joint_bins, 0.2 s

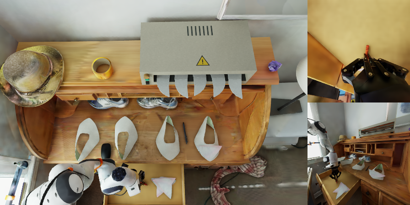R joints 50 53 -23 -142 94 174 45, 296 -46 34, -9 -29 -95, 96 -27 -1, 9. Camera 335 -145 1435, 34 8 -94, 16 -99 -2

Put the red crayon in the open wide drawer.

129 128 128 128 128 128 128 0
